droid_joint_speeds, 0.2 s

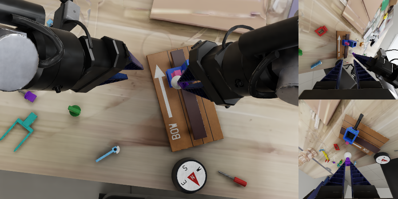R joints -52 -17 43 -111 -51 97 29, 285 85 172, 7 35 -94, -67 -67 -30, 16. L joints 3 89 -9 -125 114 43 48, 286 194 213, 22 -64 -74, 38 -64 67, 37. Camera 126 220 847, 17 -10 -98, 9 -99 12

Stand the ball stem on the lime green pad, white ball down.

[-0.46, -0.06, -0.39, 0.76, -0.58, 0.33, 0.86, 1.00, 0.17, 0.17, 0.58, -0.27, 0.01, 0.09, 0.65, 0.64]
